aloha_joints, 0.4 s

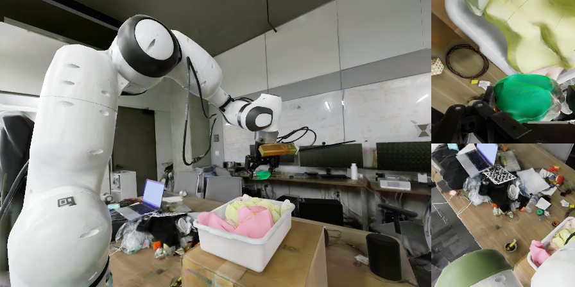R joints -12 8 -2 -107 23 124 -74, 640 -85 472, 24 27 -93, -76 65 0, 80. Camera -89 -382 616, 81 58 1, 58 -81 -6
[-0.209, 0.140, -0.031, -1.872, 0.409, 2.169, -1.296, 0.92]

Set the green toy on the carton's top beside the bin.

[-0.299, 0.211, -0.064, -1.775, 0.508, 2.072, -1.484, 0.46]
